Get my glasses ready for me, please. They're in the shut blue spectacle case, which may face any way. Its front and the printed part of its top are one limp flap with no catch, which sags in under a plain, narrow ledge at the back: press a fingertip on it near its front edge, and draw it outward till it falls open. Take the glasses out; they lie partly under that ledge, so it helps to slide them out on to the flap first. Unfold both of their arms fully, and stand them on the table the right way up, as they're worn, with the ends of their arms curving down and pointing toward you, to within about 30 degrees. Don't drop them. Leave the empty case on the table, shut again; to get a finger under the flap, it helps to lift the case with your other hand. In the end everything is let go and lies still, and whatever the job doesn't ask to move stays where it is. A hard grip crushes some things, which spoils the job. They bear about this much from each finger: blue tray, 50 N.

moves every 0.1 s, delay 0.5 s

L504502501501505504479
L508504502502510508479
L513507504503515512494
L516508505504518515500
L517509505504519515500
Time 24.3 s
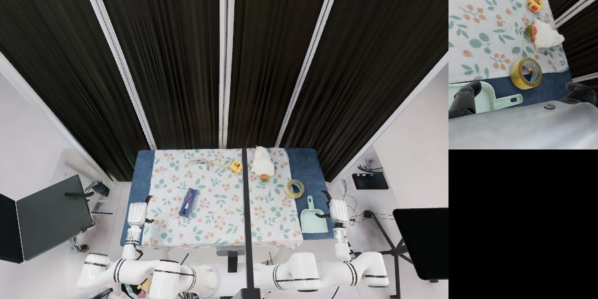C557 R623795361447563557520444580106e632736277 L412803355543577548491451586104e394733279

L517509505504519515500
L517509505504519516500
L518508505504519516500
L517508504504519515500
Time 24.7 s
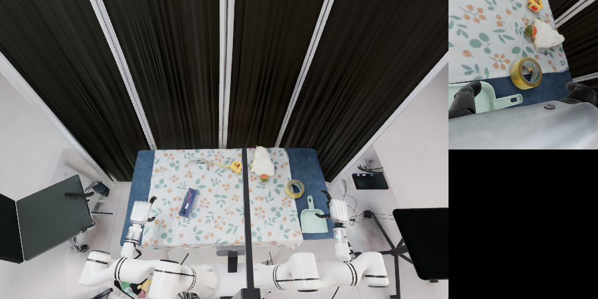C557 R623795361447563557520444580106e632736277 L416805356539581544512448585085e395734282

L517509504504519515500
L517509505504519516500
L517509505504520516500
L516509505504520515500
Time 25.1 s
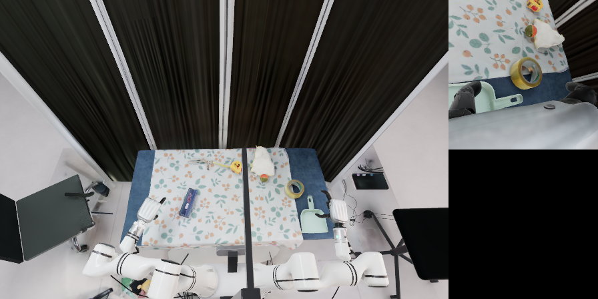C557 R623795361447563557520444580106e632736277 L423809359531587538546451574085e396736289

L516510505504519515500
L517510505504519516500
L517509504503519516500
L516508505504519516500
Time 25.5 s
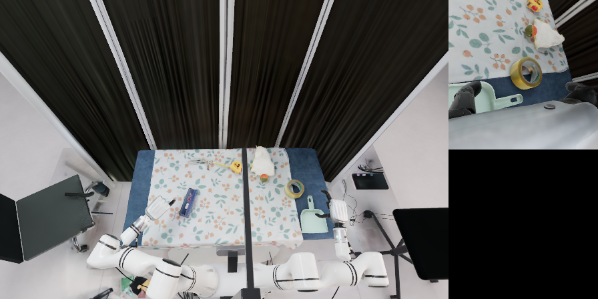C557 R623795361447563557520444580106e632736277 L430812361521591536574462555085e399735296

L515509505504519516500
L515509505504519516500
L515508505504519516500
L516509505504519516500
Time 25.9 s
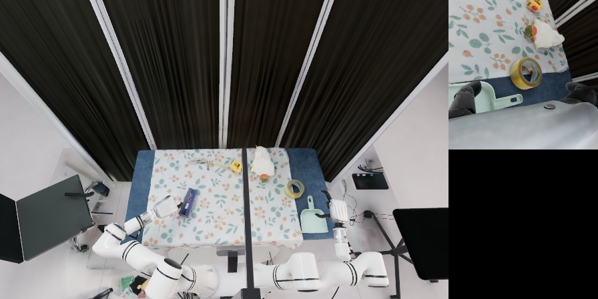C557 R623795361447563557520444580106e632736277 L437816363510593536593479530085e403733305

L516510505504519516500
L513513506502512510500
L511516507501504504500
L507515505
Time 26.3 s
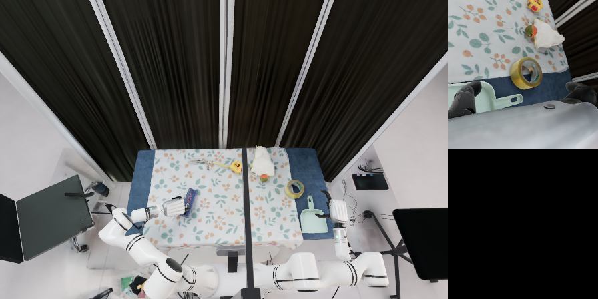C557 R623795361447563557520444580106e632736277 L443820366499592539600501502084e409729314

L506511505
L503505504
L501501501
L500500501
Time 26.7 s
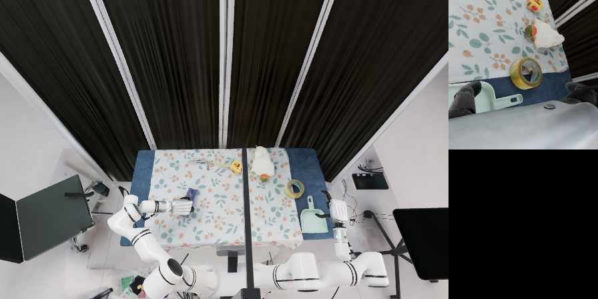C557 R623795361447563557520444580106e632736277 L449824368491589544597518482084e415726321

hold
hold
hold
hold
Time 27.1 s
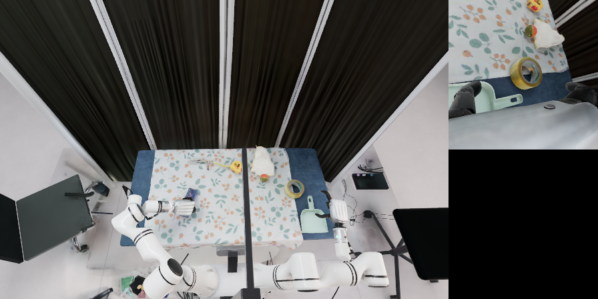C557 R623795361447563557520444580106e632736277 L451828370491589544596519482084e417730322

L501509500
L501518500
L501522499
L501522499
L501514498
L501505497
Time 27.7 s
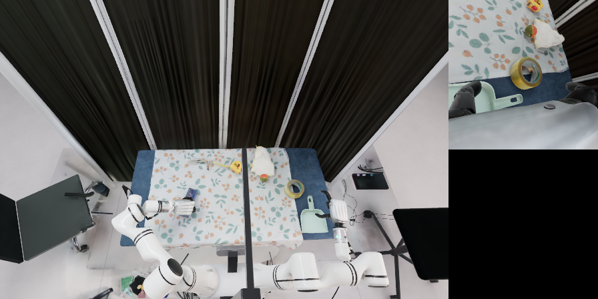C557 R623795361447563557520444580106e632736277 L451829370490589544596519482084e417732322

hold
hold
hold
hold
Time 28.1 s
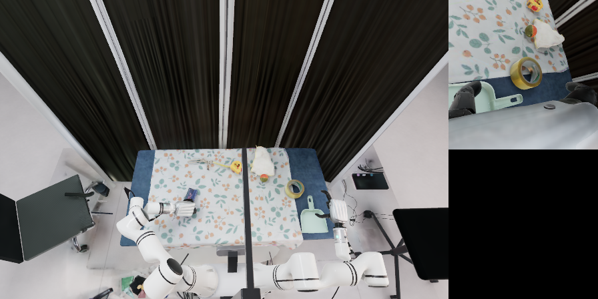C557 R623795361447563557520444580106e632736277 L451836370491589544597519482084e418739321

L499502500499501500500
L499504500
L501506499
L501506498
L500505499
L499505499
L500505499
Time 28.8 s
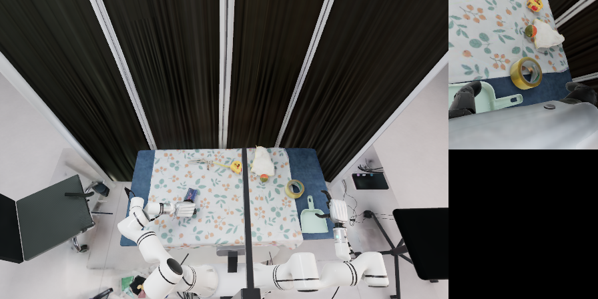C557 R623795361447563557520444580106e632736277 L451837370491589544597519482084e419741321

L500506499
L500500500
L500500500
hold
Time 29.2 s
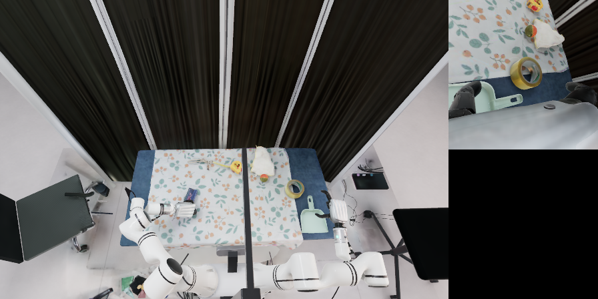C557 R623795361447563557520444580106e632736277 L451839370491589544596519481084e420744320

hold
hold
L500499499501500500460
L500498499501500500460
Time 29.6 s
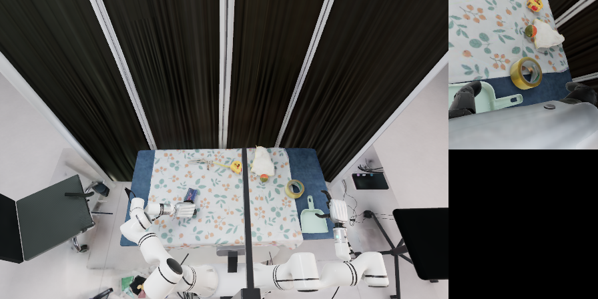C557 R623795361447563557520444580106e632736277 L451840370492590544597518481084e420746320

L500497500500499500488
L501498501500500500493
L501498502501500500493
L501498502501500500493
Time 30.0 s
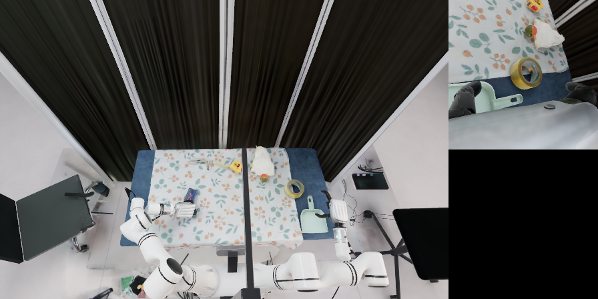C557 R623795361447563557520444580106e632736277 L451840370491589544596518481071e420745320

L501494501
L501490502
L513491498500496499490
L525493495500493500490
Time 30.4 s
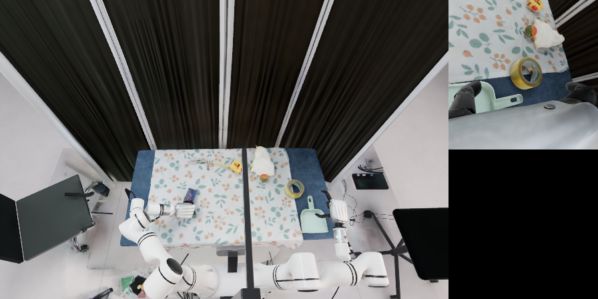C557 R623795361447563557520444580106e632736277 L451840369491589544596519481055e419743320

L536496490499490500490
L541497490500488500504
L544499487499487499500
L544500487498487499500
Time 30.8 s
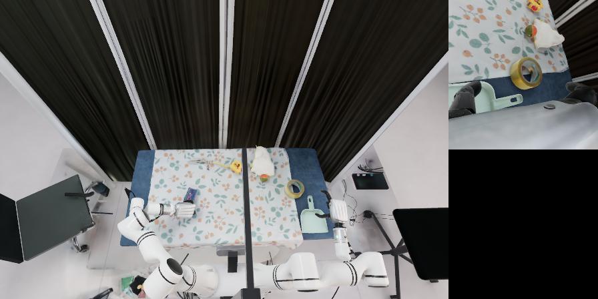C557 R623795361447563557520444580106e632736277 L453837370490589545597519484055e419739321

L543501486498487500500
L545501484497487499500
L544501483495487497500
L529502485494491497500
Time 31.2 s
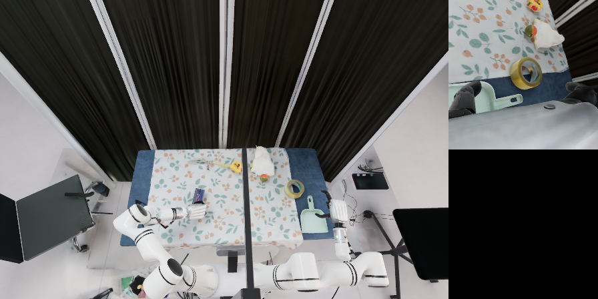C557 R623795361447563557520444580106e632736277 L470836367483588544598519499055e417733321

L531502486496491498500
L539500489500490499500
L548501483498488498500
L547501485498488499500
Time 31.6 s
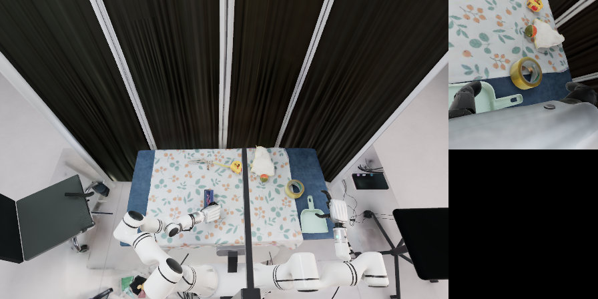C557 R623795361447563557520444580106e632736277 L484835365476587543597521513054e415739318

L548501485498488499500
L549500486499489500500
L548500486500489500500
L534503489500492499500
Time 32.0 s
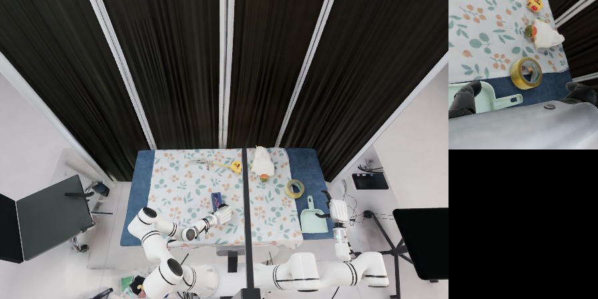C557 R623795361447563557520444580106e632736277 L499836361472589537594519528054e427746324

L520506492499496499500
L508506497e517499499
L504505498e513496502
L500504500
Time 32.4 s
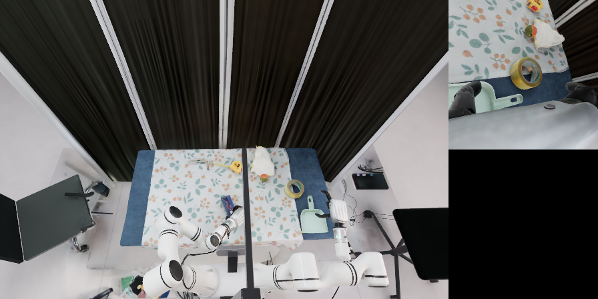C557 R623795361447563557520444580106e632736277 L517836358466589530588519544054e449754328

L500503500
L501502499
hold
hold
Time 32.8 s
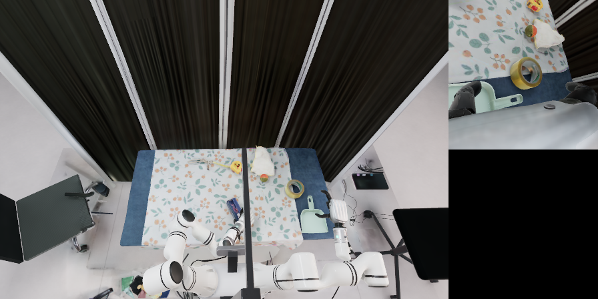C557 R623795361447563557520444580106e632736277 L525838355465590527585518549054e461758326

hold
L501500499500501500535
L500500499500501501535
L500500499500500501517
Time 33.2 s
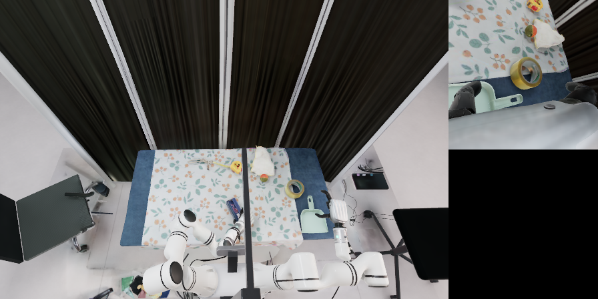C557 R623795361447563557520444580106e632736277 L525839356465589527585519549054e462758326

L500500499500500500505
hold
hold
hold
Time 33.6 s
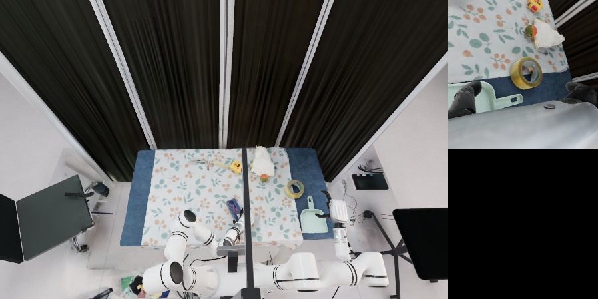C557 R623795361447563557520444580106e632736277 L525839356465589528585519549069e462758326

L500492500
L500485500
L500480503498500496500
L498480505495500493500
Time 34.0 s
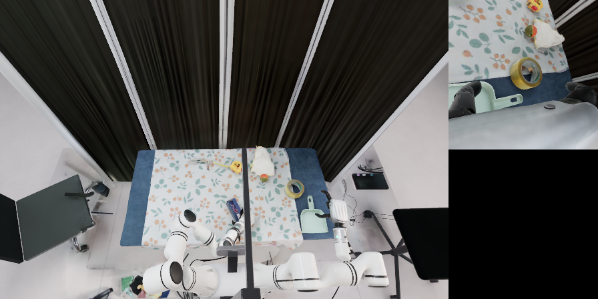C557 R623795361447563557520444580106e632736277 L525839355465589528585519549077e462757327

L496486509491500488500e469478512
L496492510488501484500e458480507
L492494512488502485500
L492495511487502484500
L493495512488502483500
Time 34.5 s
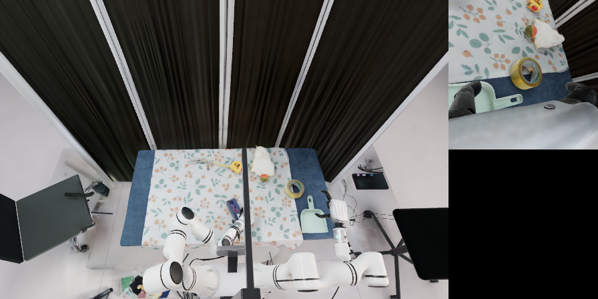C557 R623795361447563557520444580106e632736277 L525833355468591526586517548077e458754328

L492496512488501484500
L493497509489501487500
L495498508491501488500
L497499505493501491500
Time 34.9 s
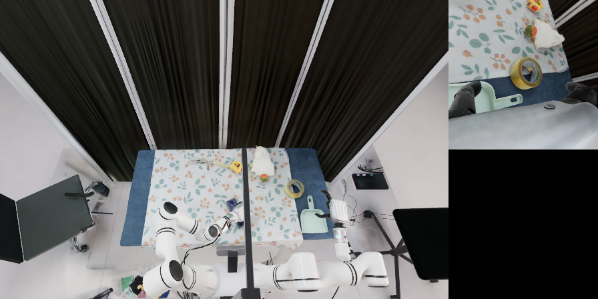C557 R623795361447563557520444580106e632736277 L524830359494600506589502545077e440749328

L498500503495501494500
L500499501497500496500
hold
hold
